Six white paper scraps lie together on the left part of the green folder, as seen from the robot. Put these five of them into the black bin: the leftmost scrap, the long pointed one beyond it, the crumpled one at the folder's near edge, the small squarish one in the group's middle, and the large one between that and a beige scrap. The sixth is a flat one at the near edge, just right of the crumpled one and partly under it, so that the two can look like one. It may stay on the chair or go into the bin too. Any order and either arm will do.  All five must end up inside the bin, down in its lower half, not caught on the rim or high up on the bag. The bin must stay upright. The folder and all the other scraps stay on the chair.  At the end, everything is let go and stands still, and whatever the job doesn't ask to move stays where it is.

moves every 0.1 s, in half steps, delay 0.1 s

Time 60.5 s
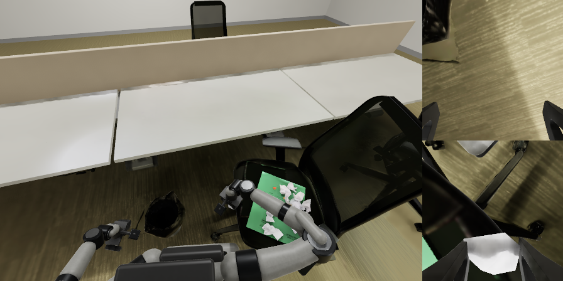C547 R527733352508599492424511564042e582656291 L392755320501600500489500401089e403660242

R427514532508496503490
R428522524503496503490
R426528523502498505490
R428526519504498508490
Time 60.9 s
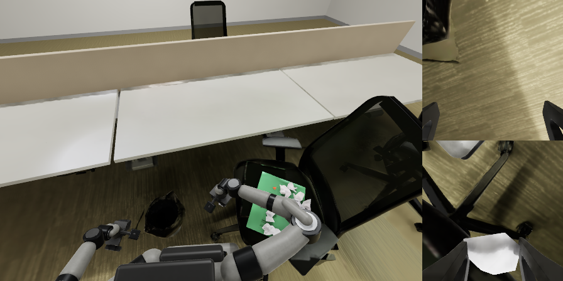C547 R514736357507600495423509564042e577656304 L392755320501600500489500401089e403660242

R428526517504498508490
R427528521504500508490
R428528519504500506490
R427530515504498508490
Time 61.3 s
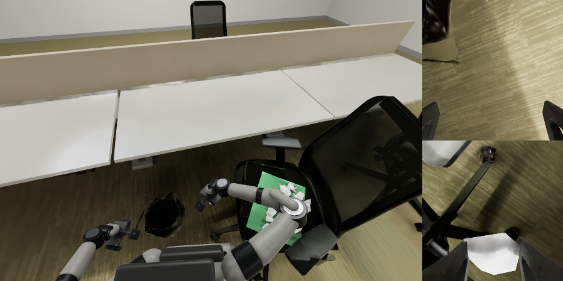C547 R502741361504600497423505564042e572659316 L392755320501600500489500401089e403660242

R426530517506498508490
R430530518506498508490
R429530516506498506490
R426532517506498508490
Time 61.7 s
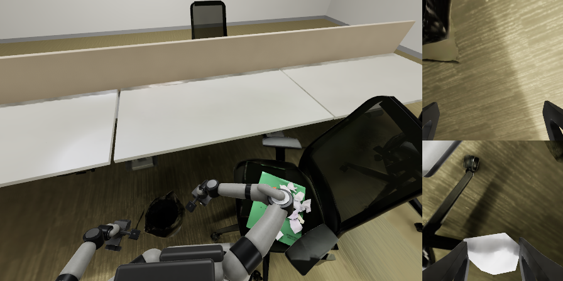C547 R489747364500600499423501564042e565663327 L392755320501600500489500401089e403660242

R427532515506498508490
R429534516506498508490
R427534515507498509490
R428532513507498509490
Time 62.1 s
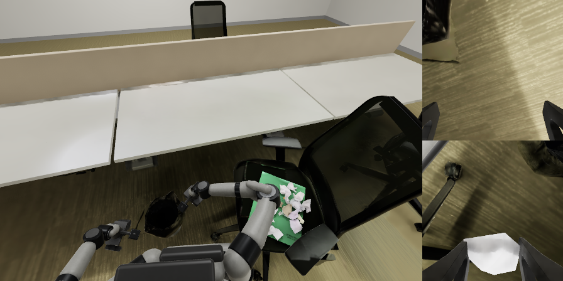C547 R477754367496600502423496563042e557670335 L392755320501600500489500401089e403660242

R428534511506498508490
R428536511506498508490
R429536509505500510490
R430536507507498511490
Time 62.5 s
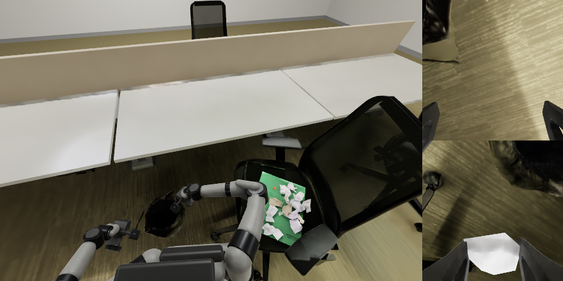C547 R465761369492600505422491562042e548677342 L392755320501600500489500401089e403660242

R429540509507498509490
R432536508507500509490
R431540504505498510490
R431544504505498510490
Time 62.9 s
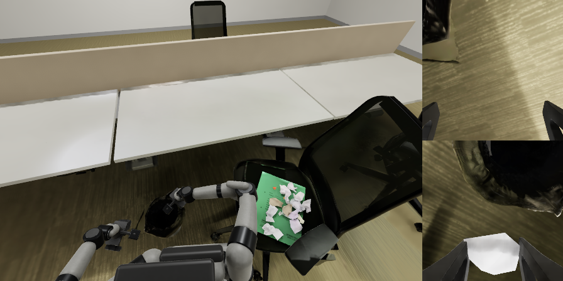C547 R451769372486599509423484562042e538686346 L392755320501600500489500401089e403660242

R435542505506500508490
R432542500505498510490
R431542504507498511490
R435544503507498509490
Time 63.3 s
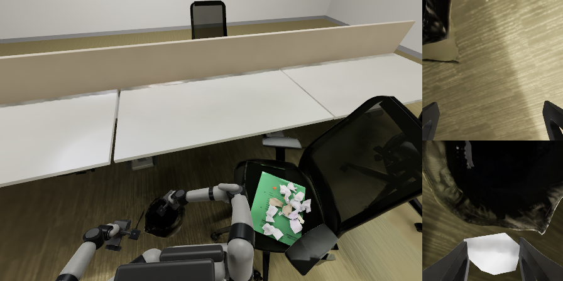C547 R442777374482598512424479561042e530694347 L392755320501600500489500401089e403660242

R437544497505498510490
R437538497505498510490
R448534497506498508490
R455526495504498508490
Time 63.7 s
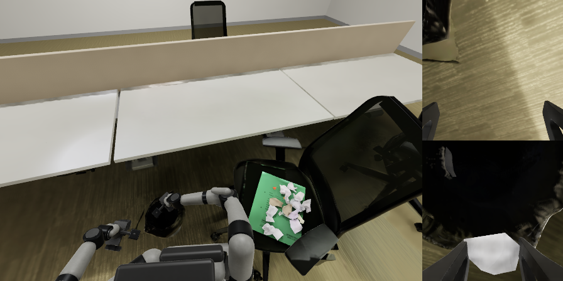C547 R432787376478596516425473561042e521702347 L392755320501600500489500401089e403660242

R466512495502498507490
R471510498502498507490
R472512501504498506490
R475512500504498506490
